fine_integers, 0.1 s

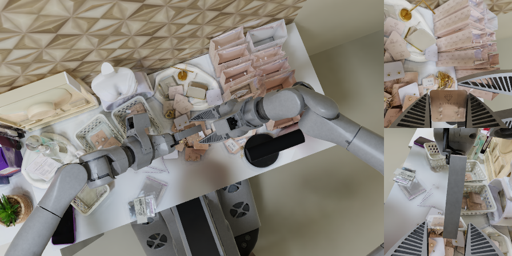R 511 -112 201, 11 65 -75, 98 4 18, 59. L 517 -88 185, 8 -75 -66, -12 -67 74, 56. Camera 388 -42 1386, 11 -4 -99, -35 -94 0
51079,-11215,20071,-17579,-19533,-8461,5923,51749,-8788,18536,22959,-962,1566,5590

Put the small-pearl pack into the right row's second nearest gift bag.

50964,-10949,20174,-17536,-19441,-8487,5269,51749,-8790,18538,22974,-955,1558,5160
